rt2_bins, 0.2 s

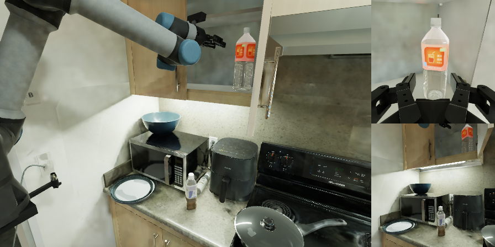R 782 -269 870, 89 -40 -20, -41 -91 0, 56. Camera -77 -604 788, 82 48 -30, 51 -86 0

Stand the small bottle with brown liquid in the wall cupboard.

0 117 135 87 129 129 131 88
